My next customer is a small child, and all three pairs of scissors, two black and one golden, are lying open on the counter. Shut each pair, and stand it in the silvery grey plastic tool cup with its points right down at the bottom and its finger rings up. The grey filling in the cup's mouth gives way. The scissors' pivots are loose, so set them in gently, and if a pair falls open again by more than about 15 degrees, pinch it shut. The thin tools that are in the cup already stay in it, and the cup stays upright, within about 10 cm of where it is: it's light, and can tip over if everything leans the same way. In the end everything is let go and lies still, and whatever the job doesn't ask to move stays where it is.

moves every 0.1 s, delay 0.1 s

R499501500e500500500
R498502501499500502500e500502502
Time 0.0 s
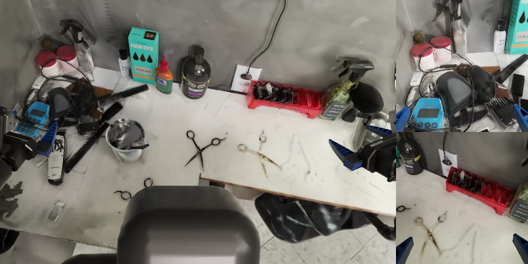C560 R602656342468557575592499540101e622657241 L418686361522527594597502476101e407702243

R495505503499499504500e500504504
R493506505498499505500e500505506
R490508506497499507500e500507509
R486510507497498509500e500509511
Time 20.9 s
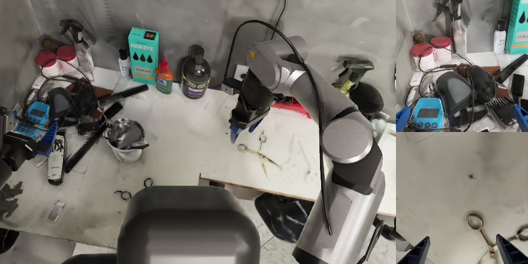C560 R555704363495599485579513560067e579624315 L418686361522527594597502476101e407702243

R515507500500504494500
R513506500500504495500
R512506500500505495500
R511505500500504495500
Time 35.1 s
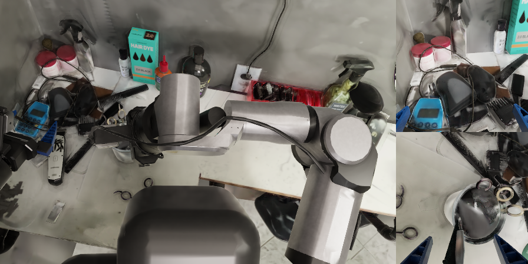C560 R480679342466590528473462589062e568621316 L418686361522527594597502476101e407702243

R502510490502484491500
R502512489501483491500
R502512490500484491500
R503512490500484491500e492495499
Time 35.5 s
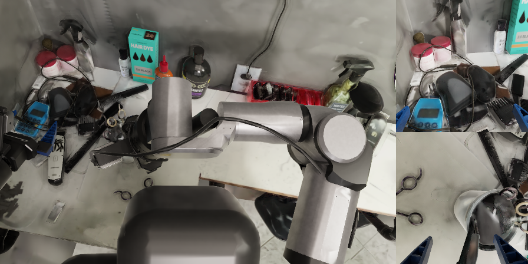C560 R481683338471593522447465578062e566620317 L418686361522527594597502476101e407702243

R502512490500483492500e493494499
R502511492501483492500
R501512492500483492500
R502513491499483493500
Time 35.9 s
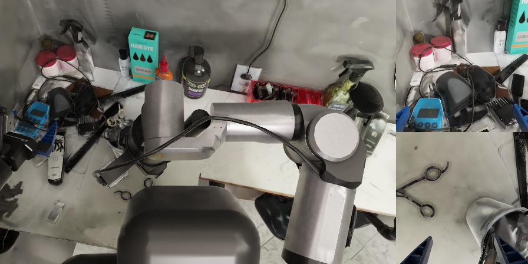C560 R482688334478596517425472560062e563619317 L418686361522527594597502476101e407702243

R502514491499483493500
R503514491499483493500e492497500
R502513491498483493500e491495499
R502512493499483494500
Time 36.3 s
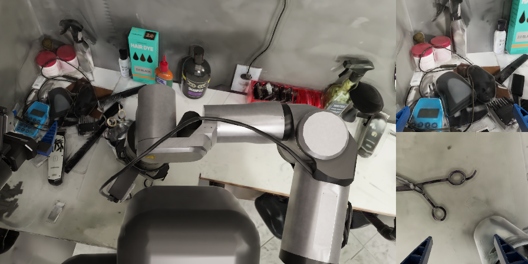C560 R484693331484598510409481538062e560620318 L418686361522527594597502476101e407702243

R502512492499483494500
R503513492498483494500
R502513492497482494500
R502513492497482494500e490499500
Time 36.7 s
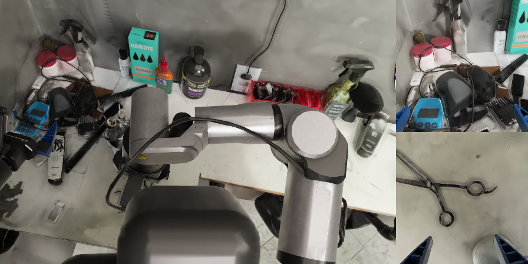C560 R485698328490599505401490512062e556621318 L418686361522527594597502476101e407702243

R502513492497483495500e489496499
R502511495497483495500
R502511495496483495500
R502512494496483496500
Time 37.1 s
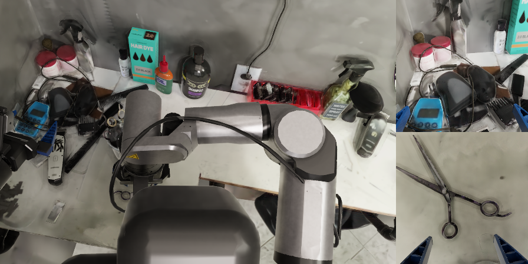C560 R485702325497600499401497485062e552622318 L418686361522527594597502476101e407702243

R502511495496484497500e490500499
R501508497497490498500e492494498
R501505500498492498500
R500505498498490498500
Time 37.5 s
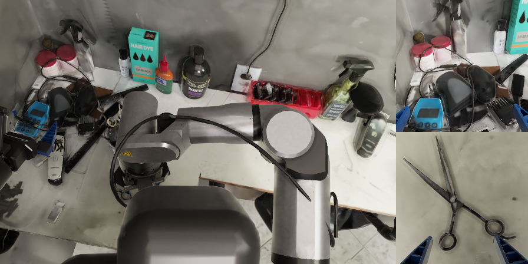C560 R486706324501600494406499466062e549623318 L418686361522527594597502476101e407702243

R500506498497490498500
R500505498498493498500
R500504498498493498500e492495498
R501505498497490498500e491495497
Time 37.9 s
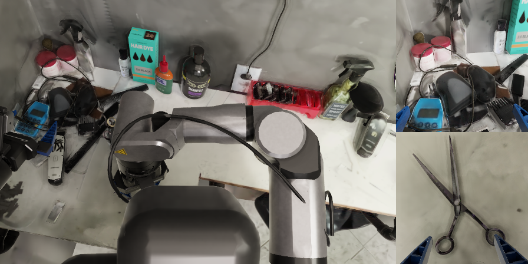C560 R486708322505599491411500453062e547624318 L418686361522527594597502476101e407702243

R501505501497490498500
R500503501498493499500
hold
hold
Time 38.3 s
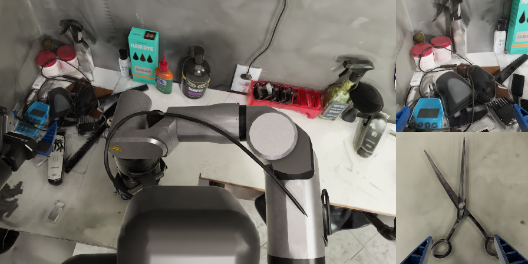C560 R487709323508599489417500445062e544624318 L418686361522527594597502476101e407702243

hold
hold
R495505505
R490510510
R488513512
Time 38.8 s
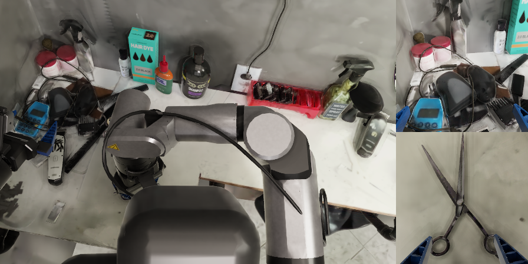C560 R484711325507599489417500444062e542625318 L418686361522527594597502476101e407702243

R488513513
R494512507e487501497
R500510501e494496497
R502507501
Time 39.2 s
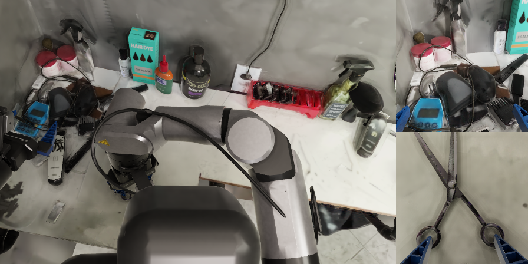C560 R481715328507599489416500445062e538628318 L418686361522527594597502476101e407702243

R501506499
R500505499
R501504500
R501503500500499500460
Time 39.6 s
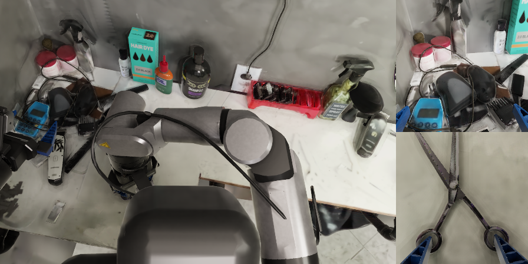C560 R482717328507599489417500445062e537628318 L418686361522527594597502476101e407702243

R501503500500499500460
R501502499500500499460
R501500499500500500471
R501500499500499500483
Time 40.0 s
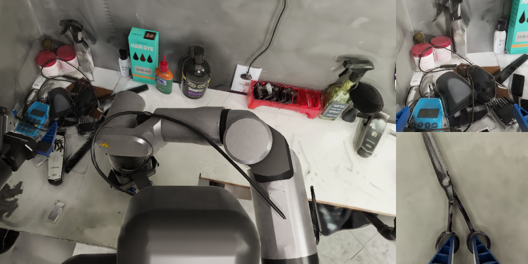C560 R481717328507599489417500444018e537628318 L418686361522527594597502476101e407702243

R501500500500499500483
R501500500500500500483
R499491498
R497482496
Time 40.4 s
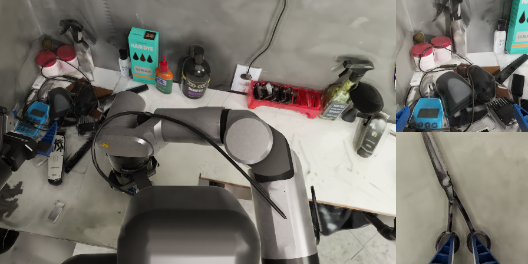C560 R482716327508599489417500444018e537626317 L418686361522527594597502476101e407702243

R491475496507504501490
R488474496513508501490e497468488
R486470499516508502490
R487467505517509503490
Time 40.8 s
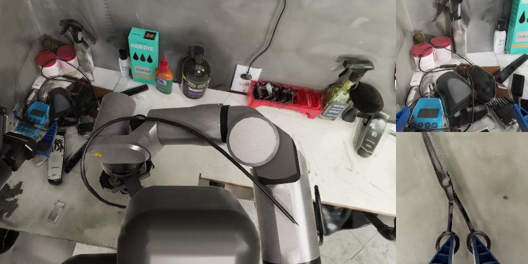C560 R477706326505600502411506454018e536617314 L418686361522527594597502476101e407702243

R487465512516509504490
R487464516516508504490e499489493
R492478510510505502490e500499500
R496495499
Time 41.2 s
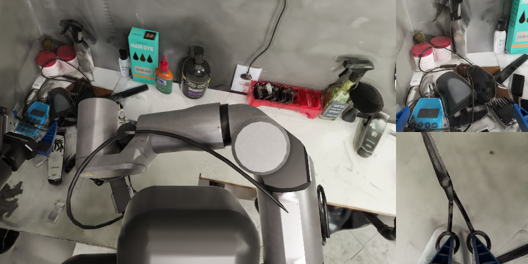C560 R472693331502597522406510466018e535610310 L418686361522527594597502476101e407702243

hold
hold
hold
R497492506506503502490
R495485512513507505490
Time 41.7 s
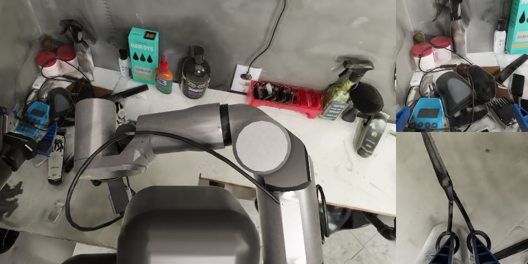C560 R472692331502597525405510469018e535610309 L418686361522527594597502476101e407702243

R494476518516508506490
R493471521515508506490
R492466525514508507490
R492465528514507507490
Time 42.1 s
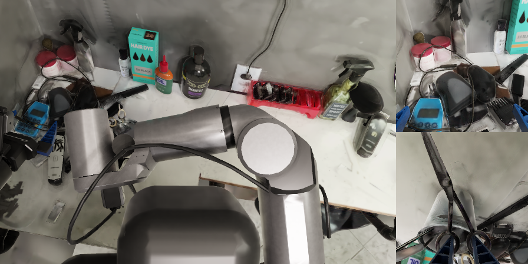C560 R469681340498589546402506483018e536607308 L418686361522527594597502476101e407702243

R493463533515508508490
R495463534514508509490
R498465536514507509490
R502467538514507510490
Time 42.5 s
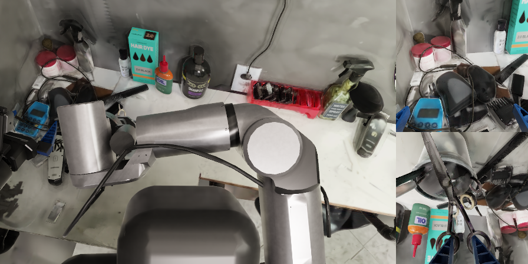C560 R467666355494576564400496495018e537607308 L418686361522527594597502476101e407702243

R506475535513506509490
R509483530511505507490
R508489523508504505490e510507507
R505494514504502503490e507509508
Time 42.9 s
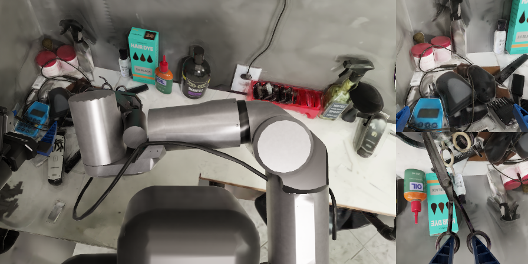C560 R470658368491564577401485501018e541606309 L418686361522527594597502476101e407702243

R505498510503501504490
R506496512505502504490
R507497512504502503490
R505498509503501502490
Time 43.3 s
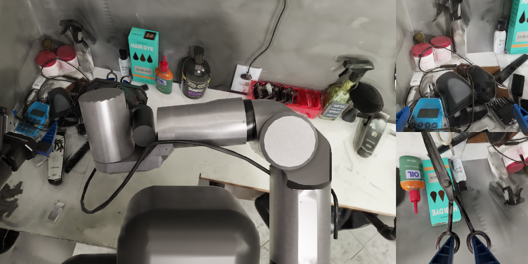C560 R471656372490559580402480502018e543609311 L418686361522527594597502476101e407702243

R505498508503501502490
R503499506e505508505
R503499505502500501490e505508506
R502500504
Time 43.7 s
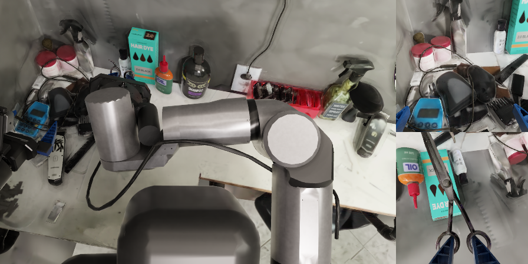C560 R473656375489556582403478502018e545610312 L418686361522527594597502476101e407702243

R503499504501501502490
R503498505
R502499504502500501490
R501499503
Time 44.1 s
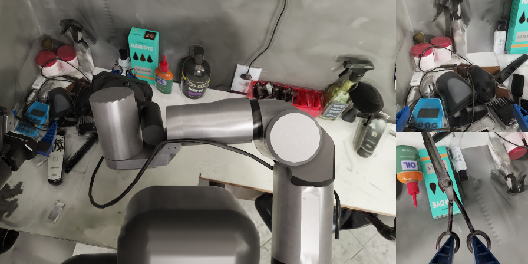C560 R474655377489554583403476503018e546611313 L418686361522527594597502476101e407702243

hold
hold
hold
R504515499499505498490
R507529496498509496490
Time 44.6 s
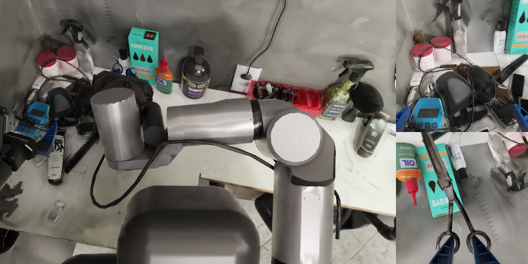C560 R475657377492554584403476506018e545612313 L418686361522527594597502476101e407702243

R504525496498506496490
R501524497498505497490
R501531497497507496490
R500528496497505496490
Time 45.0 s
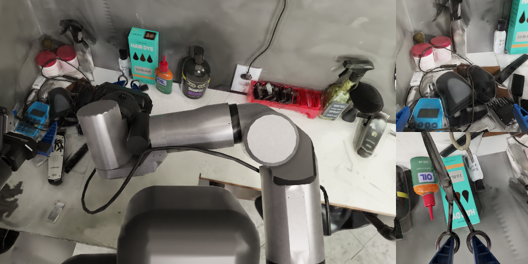C560 R476669375503557582403482516018e538615313 L418686361522527594597502476101e407702243

R500524493497504498490e486501496
R501523492497504498490e486499495
R500519492498502497490
R500512495
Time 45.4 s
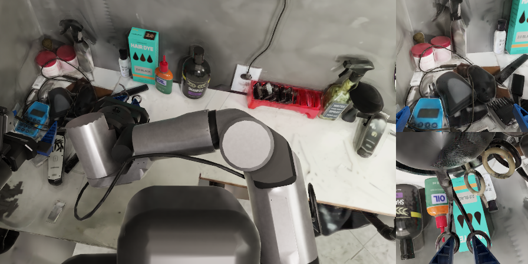C560 R476678372509560579403486521018e532618313 L418686361522527594597502476101e407702243

R501511496499502499490
R501511495
R500511495499501499490e493498496
R500509496e493496496
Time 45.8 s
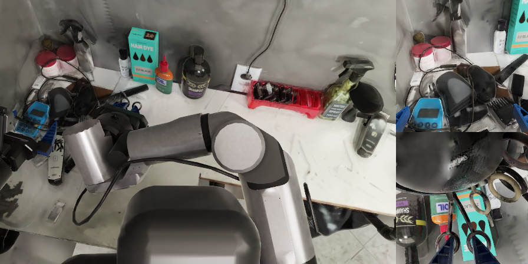C560 R476683370511561578404487524018e530619312 L418686361522527594597502476101e407702243

R500504498500501499490
R500503498
R500503499
R500504499499500500490
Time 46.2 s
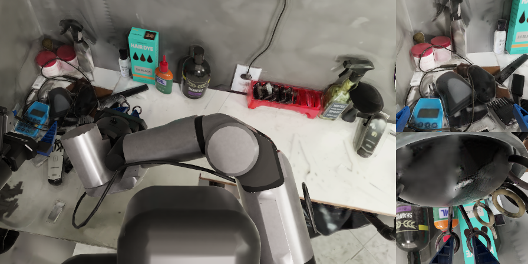C560 R476684370512561578404488524018e528619311 L418686361522527594597502476101e407702243

R500505498
R500505498498500500490
R500505498
R500502499499500500514
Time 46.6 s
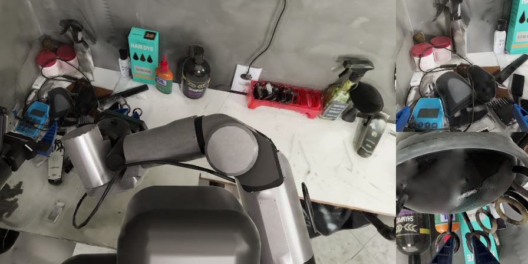C560 R476686369512563577404488524018e528619312 L418686361522527594597502476101e407702243

R499501499500500500508
R499500499500500500505
hold
hold
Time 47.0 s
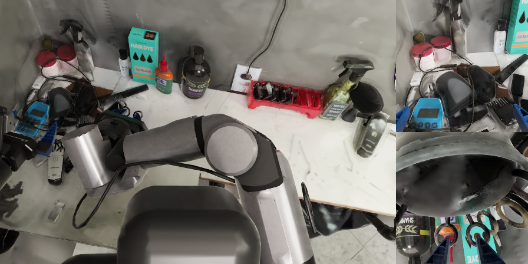C560 R476686369512563577404488524026e528619312 L418686361522527594597502476101e407702243

hold
hold
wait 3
R499496495
R498492490
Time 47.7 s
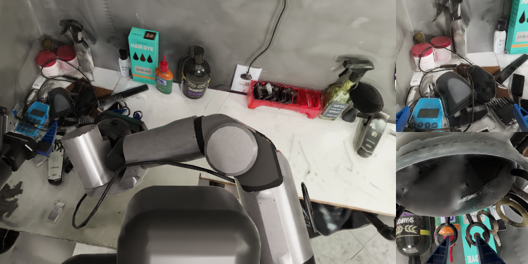C560 R476686368512563577404489525026e528618311 L418686361522527594597502476101e407702243

R499483487
R501475486
R504466489500500500529
R506461490500499500529
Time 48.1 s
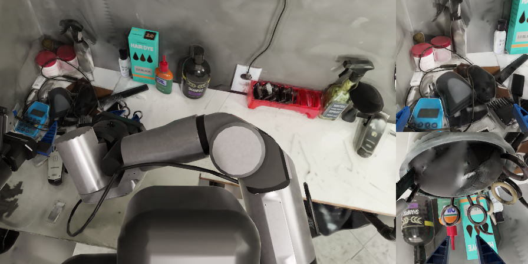C560 R477677363513564576404489525038e530614309 L418686361522527594597502476101e407702243

R504474496501500501517
R502491499
hold
hold
